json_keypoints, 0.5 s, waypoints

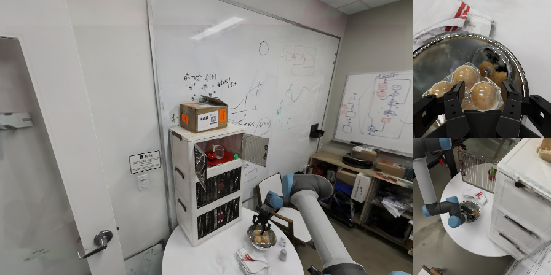R 665 -167 80, -13 61 -78, 98 18 -2, 52. Camera 33 616 1107, 83 -47 -31, -50 -87 -1
{"arm": {"points": [681.2, -239.9, 174.3, 630.0, -173.7, 81.0, 700.9, -160.6, 79.2]}}

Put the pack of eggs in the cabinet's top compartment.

{"arm": {"points": [681.2, -239.5, 166.3, 630.2, -173.7, 72.6, 701.2, -160.5, 71.1]}}
